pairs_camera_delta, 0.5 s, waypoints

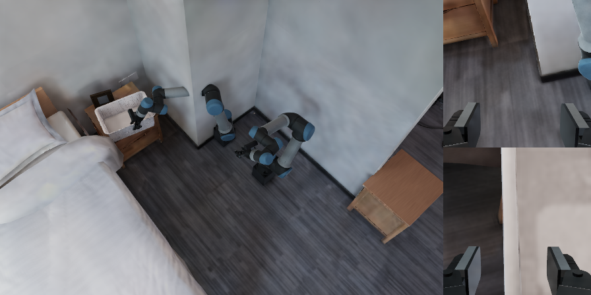R -652 -162 2815, -50 52 69, -42 -84 33, 42. L 123 18 2540, -54 -18 82, 81 -38 44, 50. Camera 2947, 0 -49 -87

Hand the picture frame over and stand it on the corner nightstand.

R: position x=+55 y=-78 z=-131 rotation rx=+0.0 ry=-0.1 rz=+0.0 grip=+1 | L: position x=+0 y=+0 z=+0 rotation rx=-0.1 ry=+0.1 rz=-0.1 grip=+1
